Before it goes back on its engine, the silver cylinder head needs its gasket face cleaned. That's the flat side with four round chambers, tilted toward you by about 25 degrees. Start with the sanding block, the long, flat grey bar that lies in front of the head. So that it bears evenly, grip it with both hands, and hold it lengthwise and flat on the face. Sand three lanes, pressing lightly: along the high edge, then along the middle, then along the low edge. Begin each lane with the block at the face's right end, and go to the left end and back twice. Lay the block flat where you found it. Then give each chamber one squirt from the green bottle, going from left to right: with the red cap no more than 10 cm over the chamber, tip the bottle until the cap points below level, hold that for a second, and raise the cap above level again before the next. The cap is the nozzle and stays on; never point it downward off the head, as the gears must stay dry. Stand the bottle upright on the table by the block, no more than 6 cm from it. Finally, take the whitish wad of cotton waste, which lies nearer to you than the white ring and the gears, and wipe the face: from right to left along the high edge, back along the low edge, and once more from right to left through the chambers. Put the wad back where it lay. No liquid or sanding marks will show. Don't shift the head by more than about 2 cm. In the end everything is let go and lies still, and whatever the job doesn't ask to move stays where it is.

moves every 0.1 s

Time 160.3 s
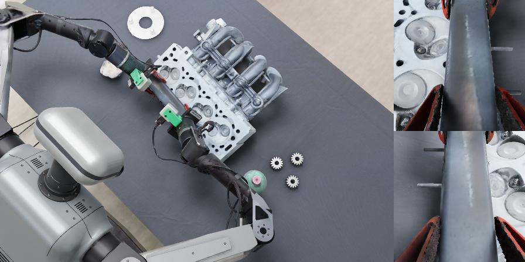C575 R493828351481565573570457557050 L476828371569563463430543442050

R510502486 L507508491
R511502486 L507507491
R511501485 L507507490
R512503484 L507507489
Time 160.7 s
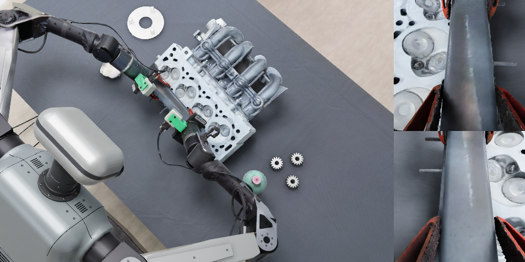C575 R497828347480565574570457557050 L479828367569562464431543442050

R512504485 L507507489
R512504485 L507506489
R512503484 L508506489
R512503483 L508506488
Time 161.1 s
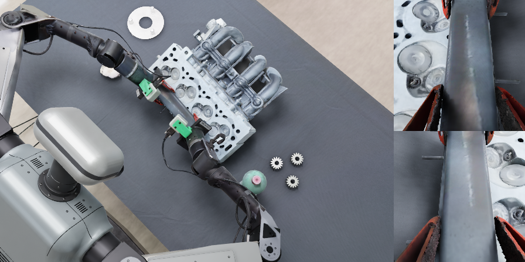C575 R500828343479564574569457557050 L482828363569562464431543442050

R512503483 L508506488
R512504484 L507506489
R512503485 L507505489
R512505485 L508505489
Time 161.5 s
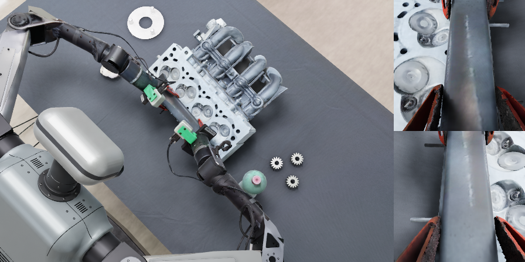C575 R504828338479564574569456557050 L487828358569562464431543442050

R513505484 L508505488
R513504483 L509506488
R513504483 L509506488
R513505484 L509506488
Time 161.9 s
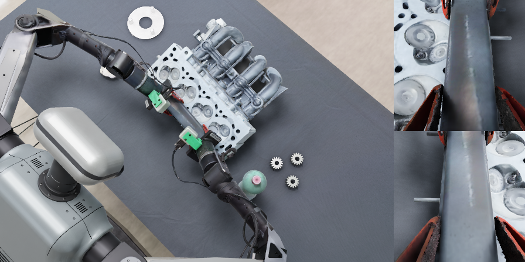C575 R508828333479564574569457557050 L490828354569562463431543442050

R514507485 L508506489
R514506485 L508506488
R514506484 L509506488
R514505483497501499490 L509505487
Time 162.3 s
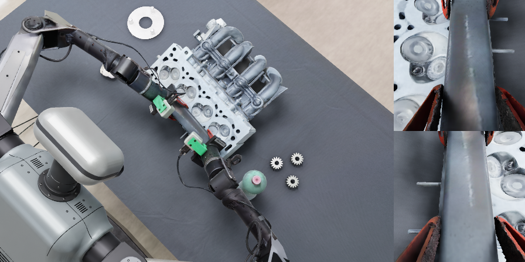C575 R511828329478564574569457558050 L494828349569562463431543442050

R514505483497501499490 L509505487
R514505483 L509506487
R514504483 L509505488
R514504484 L509505488
